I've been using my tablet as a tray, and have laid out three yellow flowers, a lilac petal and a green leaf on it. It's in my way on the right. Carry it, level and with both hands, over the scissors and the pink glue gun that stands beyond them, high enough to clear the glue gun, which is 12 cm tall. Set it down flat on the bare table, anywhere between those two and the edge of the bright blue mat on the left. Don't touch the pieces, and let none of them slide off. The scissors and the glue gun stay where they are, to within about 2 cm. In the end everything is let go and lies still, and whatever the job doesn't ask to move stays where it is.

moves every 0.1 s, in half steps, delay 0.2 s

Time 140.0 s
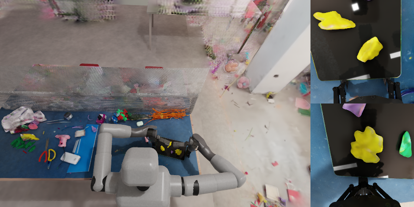C554 R572819349494599492518509598000e618725293 L507818367516599496476500403073e428717354

R476496498499496506500 L519494494501504494500
R476496498499496506500 L519492492499502494500
R476494498499496506500 L519492492499502494500
R476494498499496506500 L519492492498502496500
R476496498499496506500 L519492492498504496500
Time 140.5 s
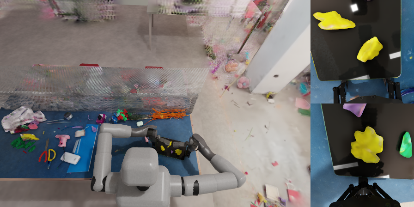C554 R572819349494599491518509598000e618725293 L508818367516599496475500403073e428717354

R476496498499496506500 L519492492499504494500
R476496498502496504500 L519492494499502494500
R478496498502496504500 L519492492499502494500
R476496498499496506500 L519492492499502494500
R476494496499496506500 L519492492499502494500
R478494496499496506500 L519492492499504494500
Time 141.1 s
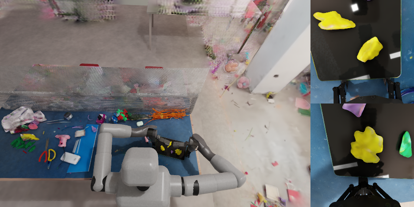C554 R572819349495600492519509598000e618725293 L507818368516599496475500403073e428717354

R476496498499496506500 L519492492499504494500
R476500498499496506500 L519492492498504496500
R476500498499496506500 L519492490
R476502498499496506500 L521492490499504494500
R476498498502496516500 L521492490499502494500
R474494498505494529500 L521492490499502494500
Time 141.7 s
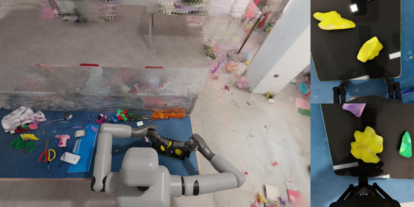C554 R572819349494599492519509598000e618724292 L507818368516599496475500403073e428717354

R476490496507496533500 L521488490499504494500
R476486494507496533500 L523486488499504494500
R478478496504496522500 L523476490499504494500
R478470496501496510500 L523466490499504494500
R478466500501496506500 L521458492499502494500
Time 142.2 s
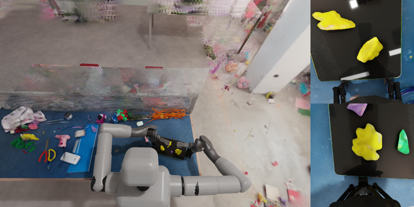C554 R571818349475597496516508598000e619719287 L507817367515599496475500403073e428716354

R476462502501496506500 L519458492499502494500
R476472502501496506500 L521470494499502494500
R476484502501496506500 L521482494501504494500
R476490500501496506500 L519490492499504494500
R476490500501496506500 L519490492499502494500
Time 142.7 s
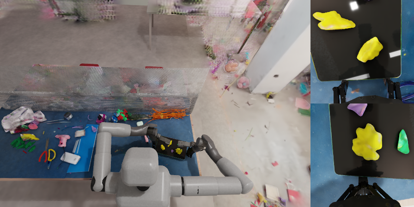C554 R572813349475597496516508598000e620717285 L508812368516599496475500403073e427714354

R476492500501496506500 L519490492499502494500
R476492500501496506500 L519490492
R476492500501496506500 L519490492
R476492498501496506500 L519490492
R474492498501496506500 L519490492
R474492498501496506500 L519490492
R474492498501496506500 L519490492
R476492498501496506500 L519490492
R476494498499496506500 L519490492
R474494498499496506500 L519490492
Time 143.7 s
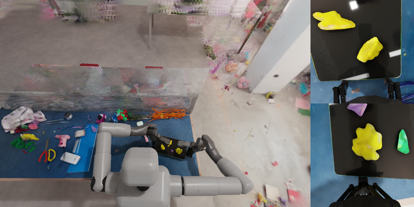C554 R571812349475597497517508598000e620717285 L508812368516599496475500403073e427713354

R476494498501496506500 L519490492
R476494500501496506500 L519490492
R476494500501496506500 L519490492
R476494498499496506500 L519490490
R476494498499496506500 L519490490
R476494500501496506500 L519490492
R476494500501496506500 L519490492
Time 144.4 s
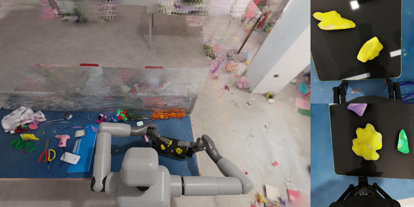C554 R571813349475597497517508598000e620716285 L508812368516599496475500403073e427713354

R476494500501496506500 L519490492
R476494500501496506500 L519490492498504496500
R476494500501496506500 L519490492498504496500
R476494500501496506500 L519492492499502494500
R476494498499496506500 L519492490499502494500
R476494498499496506500 L519492490499504494500
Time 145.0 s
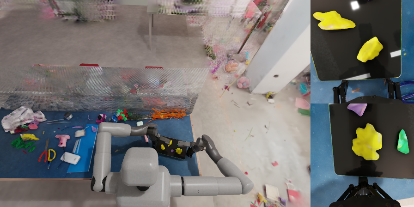C554 R571813349475597497517507598000e620716285 L508811368516599496475500403073e427713354

R476494498501496506500 L519490490498504496500
R476494500501496506500 L519490492
R476494500501496506500 L519492492499502494500
R476492498499496506500 L519492490499502494500
R476492498499496506500 L519492490499504494500
